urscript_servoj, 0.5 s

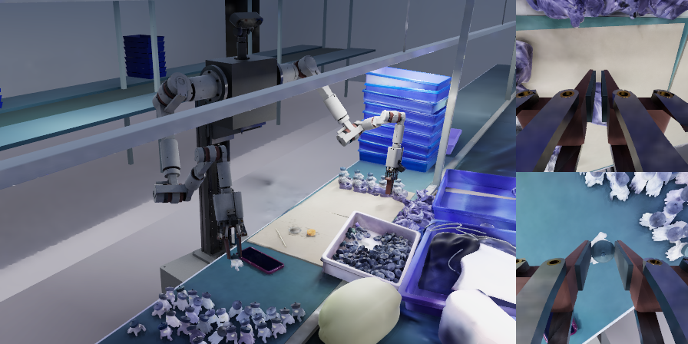R joints 128 -69 -75 -89 6 110 5, 608 -565 122, 33 -16 -93, -42 -91 1, 27. L joints -122 -73 120 -93 -40 104 -43, 626 323 81, 4 -20 -98, 14 -97 20, 6. Torso joints 614. Base. Camera 1627 -1484 892, -66 67 -34, 71 71 0
servoj([2.2338, -1.2083, -1.3159, -1.5560, 0.1029, 1.9141, 0.0846]) # right
rq_move(166) # right
servoj([-2.1294, -1.2717, 2.0975, -1.6174, -0.7030, 1.8078, -0.7513]) # left
rq_move(235) # left
set_torso([0.614])
set_base([0.000, 0.000, 0.0000])

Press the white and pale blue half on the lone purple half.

rq_move(255) # right
servoj([-2.1578, -1.2002, 2.1847, -1.6230, -0.7731, 1.7455, -0.3440]) # left
rq_move(255) # left
set_base([0.000, 0.000, -0.0001])
